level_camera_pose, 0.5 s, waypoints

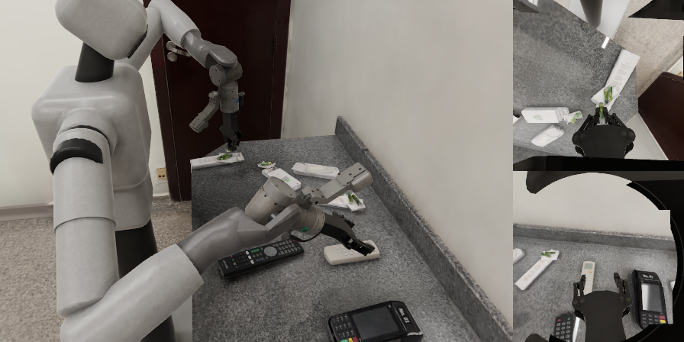R 224 547 555, 77 58 27, 33 0 -94, 70. L -77 603 1019, 3 100 2, -65 0 76, 10. Camera 666, 0 56 83, 100 -1 0
R556637389577558527533500406070 L481651505503600502435500576010

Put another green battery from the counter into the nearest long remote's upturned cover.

R556637389577558526533500406070 L480654505502600501434501575001
